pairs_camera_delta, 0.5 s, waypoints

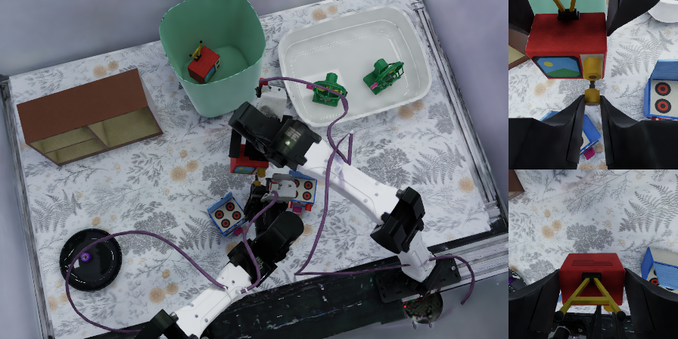R -5 -48 1243, -23 -19 96, 97 8 25, 76. L 9 41 1256, -9 -81 58, 96 8 26, 17. Camera 1387, 0 -23 -97

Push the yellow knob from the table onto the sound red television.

R: position x=+0 y=+1 z=-1 rotation rx=+0.0 ry=+0.2 rz=+0.0 grip=-41 | L: position x=+3 y=-16 z=-4 rotation rx=+0.9 ry=+0.5 rz=-0.6 grip=-17
